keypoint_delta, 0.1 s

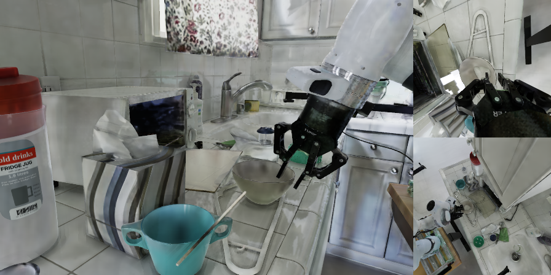R 165 198 498, -29 93 22, 78 37 -50, 29. Camera 257, 0 24 97, 100 -2 0

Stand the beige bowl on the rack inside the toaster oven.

R501503496494500496501503490
